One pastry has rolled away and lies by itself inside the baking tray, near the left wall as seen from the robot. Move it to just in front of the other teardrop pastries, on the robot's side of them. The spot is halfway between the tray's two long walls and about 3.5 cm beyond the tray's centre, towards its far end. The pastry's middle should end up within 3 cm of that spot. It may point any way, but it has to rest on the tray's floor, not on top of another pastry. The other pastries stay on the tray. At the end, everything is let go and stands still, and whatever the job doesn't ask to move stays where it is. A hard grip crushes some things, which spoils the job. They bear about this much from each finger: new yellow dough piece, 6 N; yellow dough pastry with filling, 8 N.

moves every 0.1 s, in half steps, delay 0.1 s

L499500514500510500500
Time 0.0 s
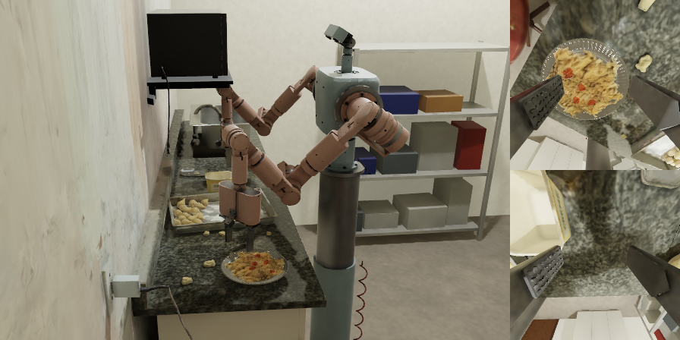C520 R470688798502600502490499600082e512653822 L488685593498600500426499567082e529653620

L496500536502522500500
L493500568500542500500
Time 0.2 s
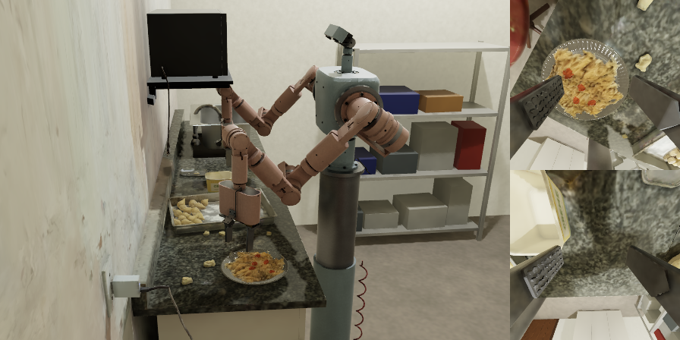C520 R470688798502600502490499600082e512653822 L488685594498600499430499571082e530653621

L490500593500558498500
L488502619502574498500
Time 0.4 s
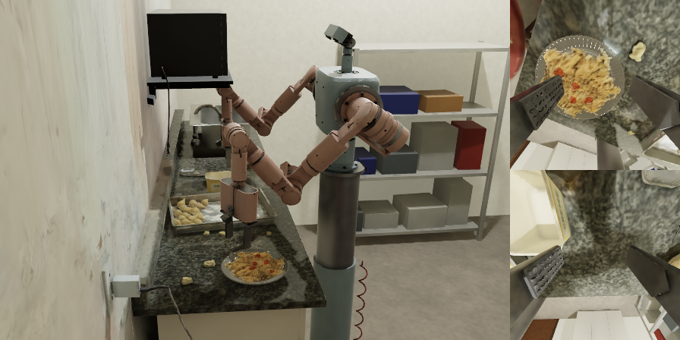C520 R470688798502600502490499600082e512653822 L486685603498600499446499584082e530654624

L486502635502584498500
L485504643500588498472e505502525
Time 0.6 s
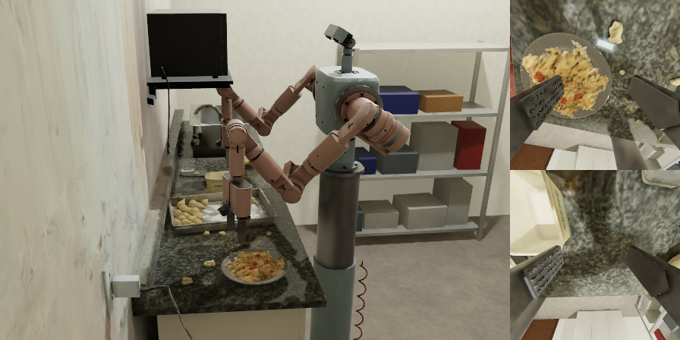C520 R470688798502600502490499600082e512653822 L484685616498600500474499597082e531654628

L485506645500592498472e497500508
L487510643498594498488
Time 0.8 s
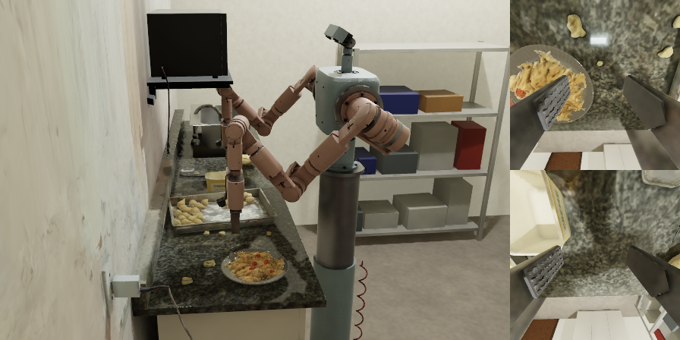C520 R470688798502600502490499600082e512653822 L483686632499600501508499600058e531654630

L485510641498592500500
L486514639500592500500
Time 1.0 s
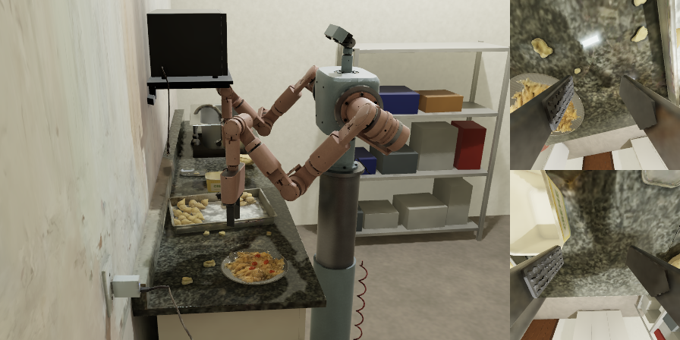C520 R470688798502600502490499600082e512653822 L481688646499600500540500591056e530653631

L486516637500590498500
L487518625498582498500e460452500
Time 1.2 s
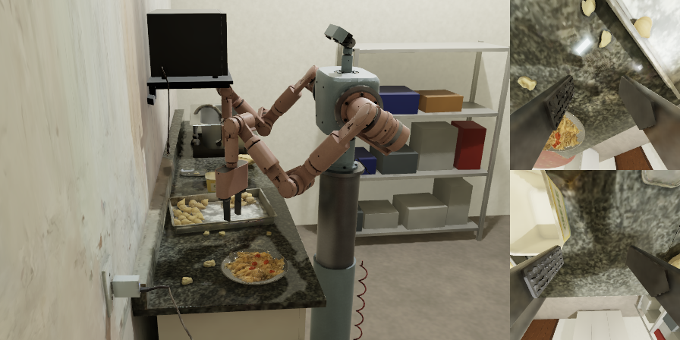C520 R470688798502600502490499600082e512653822 L480691660500600501569499573055e527649631

L486518613498576500500
L486520591498564500500
